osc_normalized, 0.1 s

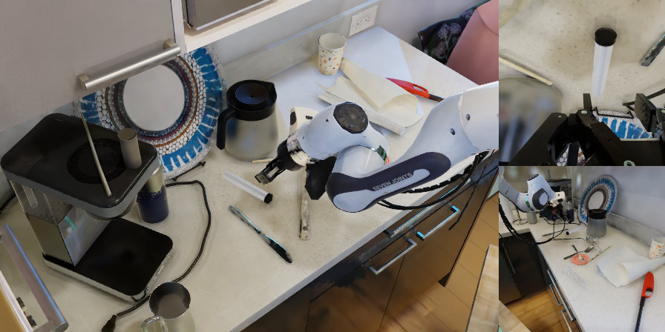R 705 -20 109, 56 -10 -82, 18 98 0, 50. Camera 319 825 1100, 31 -61 -72, -89 -46 0

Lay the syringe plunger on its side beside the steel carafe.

[0.000, 0.000, 0.000, 0.000, 0.000, 0.000, -0.15]
